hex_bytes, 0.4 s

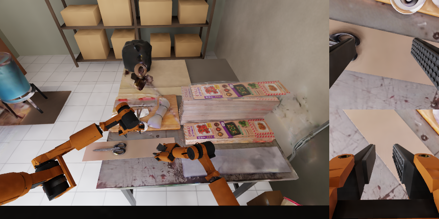R -42 789 409, -44 79 42, 54 -14 83, 24. L -182 765 510, -5 96 26, 96 -3 28, 70. Base. Camera 882, 0 74 68, 100 0 0

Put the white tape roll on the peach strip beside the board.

84577C854874810862A607E78747F87D781F8F9000800800800
